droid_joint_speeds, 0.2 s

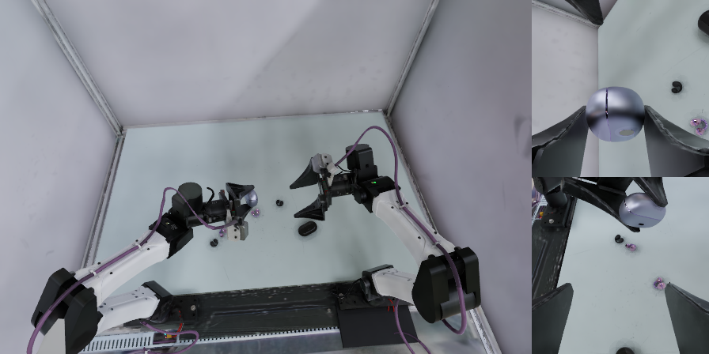R joints 13 67 48 -20 -76 -37, 217 -95 237, -1 99 -16, 100 1 -2, 85. L joints -37 64 34 14 37 70, 243 26 219, 25 -94 -21, -53 4 -85, 49. Camera -186 2 956, 56 -3 -83, -7 -100 -2

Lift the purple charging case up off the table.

[0.00, 0.00, 0.00, 0.00, 0.00, 0.00, 0.00, -0.18, 0.10, -0.20, 0.54, 0.02, 0.40, 0.95]
